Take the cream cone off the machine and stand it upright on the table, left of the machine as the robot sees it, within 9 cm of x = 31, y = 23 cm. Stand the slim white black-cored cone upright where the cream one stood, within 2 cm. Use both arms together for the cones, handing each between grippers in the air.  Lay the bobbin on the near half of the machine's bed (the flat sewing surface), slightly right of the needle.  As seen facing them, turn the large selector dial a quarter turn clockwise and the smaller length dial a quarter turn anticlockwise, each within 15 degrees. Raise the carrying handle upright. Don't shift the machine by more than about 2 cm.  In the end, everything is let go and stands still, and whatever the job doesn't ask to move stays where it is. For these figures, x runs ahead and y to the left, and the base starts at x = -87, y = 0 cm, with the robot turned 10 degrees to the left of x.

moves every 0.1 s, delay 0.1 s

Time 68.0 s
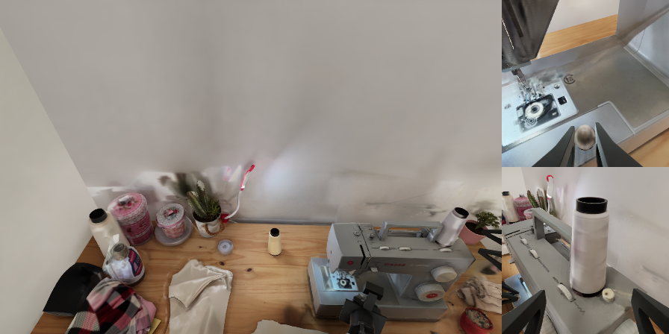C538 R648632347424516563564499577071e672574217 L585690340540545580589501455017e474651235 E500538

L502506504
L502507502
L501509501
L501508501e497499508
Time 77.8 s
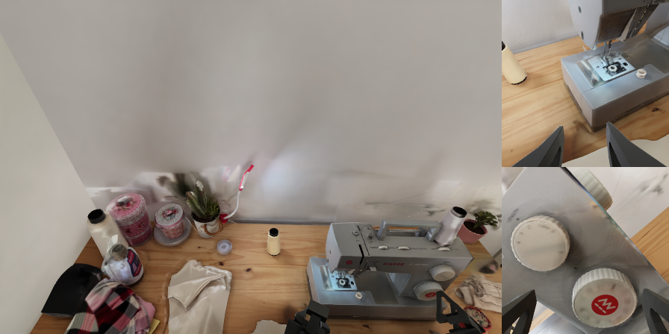C538 R634669330505498600571570498083e650612186 L543672320541542581589501454035e428649218 E500538

R498466499
R499483499e504492493
R498497498e497502493
R497506497
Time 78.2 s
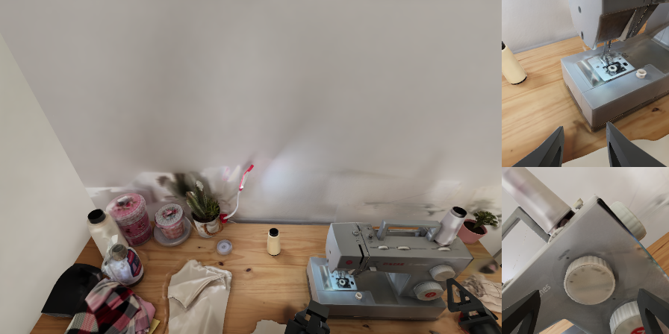C538 R635657331503496600572569500080e655605185 L543672320541542581589501454035e428649218 E500538

R497508496
R499503499
hold
hold
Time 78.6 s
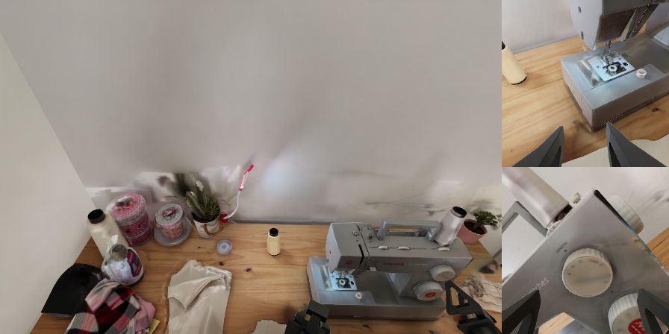C538 R634659330503498600572570499080e654607185 L543672320541542581589501454035e428649218 E500538

hold
R500502508
R500502516
R501499522
R500497524
R500498520
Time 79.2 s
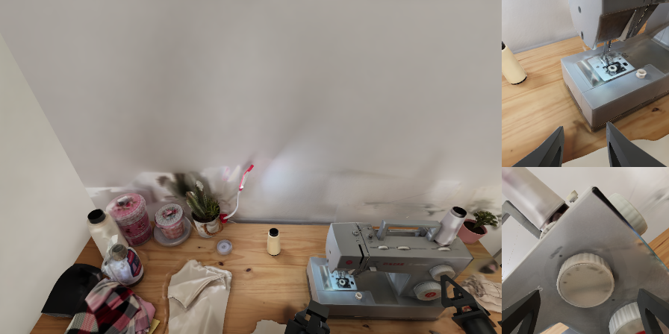C538 R634660337503499600571570499080e652610188 L543672320541542581589501454035e428649218 E500538

R500499517e493514509
R500500510e494510504
R500502503
R500501500500501500460
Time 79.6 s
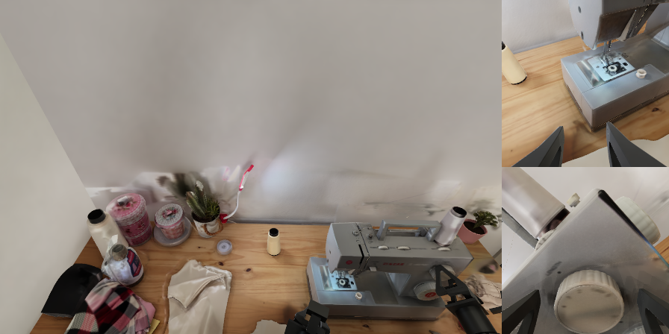C538 R634659341503498600571570499080e651613191 L543672320541542581589501454035e428649218 E500538

R500501500500500500460
R500501500500500500474
R500501500500500500486
R499501500500500500486
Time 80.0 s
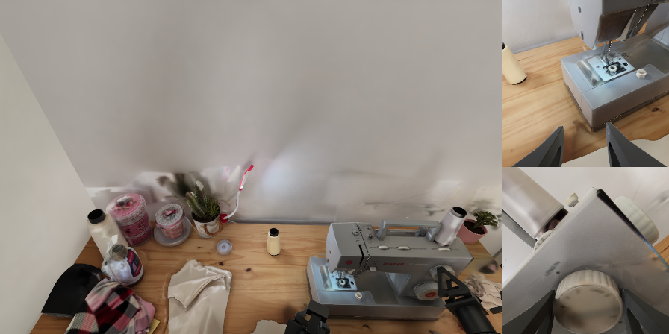C538 R634659341504498600571570499055e652612192 L543672320541542581589501454035e428649218 E500538

R500501500500500500486
R500501500500500487490
R499501500499500474490
R500501500498499461490
R502501501497500453490e515484513
R502501501497500445490e510488510
